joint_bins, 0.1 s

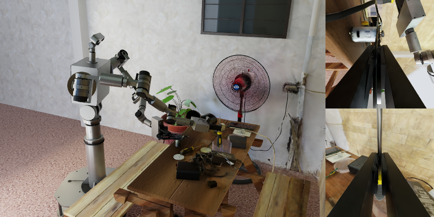R joints -1 75 -28 -50 0 42 128, 773 -206 165, 96 17 -22, 19 -98 9, 4. L joints 37 97 -10 -57 -107 -44 -38, 459 -108 65, 67 -74 1, 0 1 100, 7. Camera 617 -1835 875, -10 93 -34, 99 11 0

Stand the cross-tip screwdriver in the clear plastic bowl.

126 130 128 130 126 128 128 0 128 128 128 128 128 128 128 2
